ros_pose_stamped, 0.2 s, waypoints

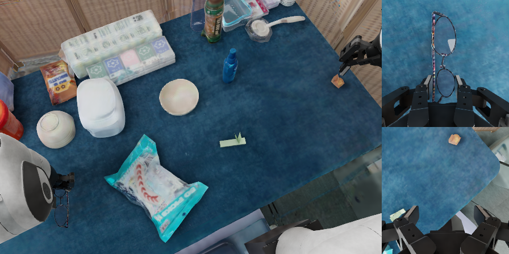R 294 -490 274, 0 0 -100, -70 -71 0, 85. L 418 258 50, 1 1 -100, 27 96 2, 34. Camera 136 4 836, 35 -16 -92, -42 -91 0
right_pose: {position: {x: 0.2944, y: -0.4904, z: 0.2744}, orientation: {x: -0.925, y: 0.380, z: 0.000, w: 0.001}}
right_gripper: {position: 0.0849}
left_pose: {position: {x: 0.4178, y: 0.2584, z: 0.0501}, orientation: {x: 0.135, y: 0.991, z: 0.007, w: 0.002}}
left_gripper: {position: 0.0335}

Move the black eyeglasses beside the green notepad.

right_pose: {position: {x: 0.2947, y: -0.4910, z: 0.2746}, orientation: {x: -0.924, y: 0.383, z: 0.003, w: 0.002}}
left_pose: {position: {x: 0.4112, y: 0.2551, z: 0.0881}, orientation: {x: 0.133, y: 0.991, z: 0.002, w: 0.000}}
left_gripper: {position: 0.0003}
